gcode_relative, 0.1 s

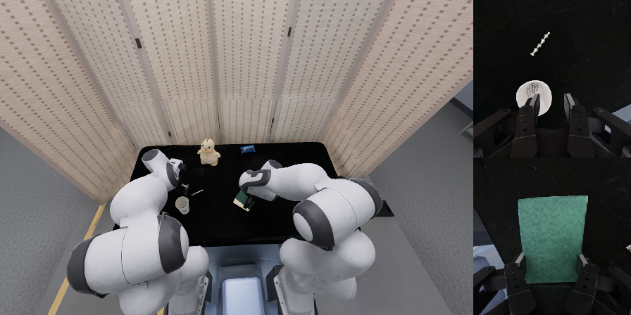R 361 -44 113, -12 34 -93, 82 -50 -28, 56. L 386 306 203, 5 -18 -98, -35 -93 15, 32. Camera -120 33 1109, 63 -1 -78, -1 -100 1

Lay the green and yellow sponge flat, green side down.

T1 G91 G1 X5.8 Y4.4 Z7.5 A3.5 B1.6 C-1.2 S16.2
T2 G91 G1 X5.5 Y-10.2 Z3.6 A-3.9 B-0.1 C0.0 S73.1
